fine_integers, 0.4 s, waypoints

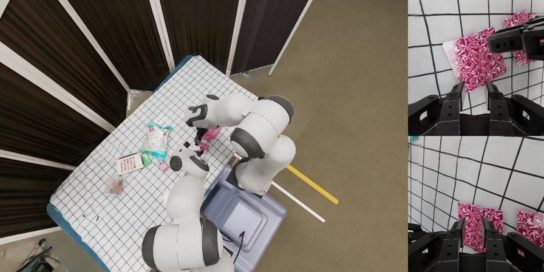R 353 -250 52, -5 55 -83, 7 -83 -55, 22. L 301 -191 51, -10 -41 -91, -22 -88 42, 26. Camera 161 -18 1190, 15 -24 -96, -85 -53 0
35318,-25038,5166,-25545,-1132,357,2230,30137,-19106,5064,26837,-3352,-668,2600

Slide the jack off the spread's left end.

35358,-25021,4528,-25539,-1139,355,2246,30186,-19536,4694,26869,-3346,-608,2608
